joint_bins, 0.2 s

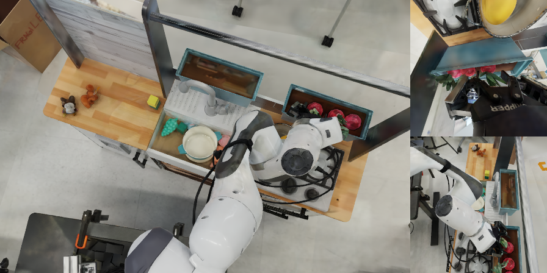R joints -33 73 6 -61 25 174 -36, 774 -454 176, 62 -25 -74, 37 93 0, 63. Camera 394 -206 1267, 22 5 -97, 19 -98 -1

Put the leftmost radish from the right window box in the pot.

131 141 124 148 126 120 133 181
